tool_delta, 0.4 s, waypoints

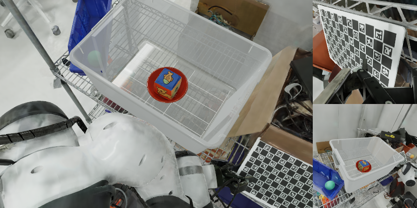R 292 846 133, 92 36 14, -33 58 75, 55. Camera 903, 0 91 41, 100 0 0

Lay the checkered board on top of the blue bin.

R502504507498502501501
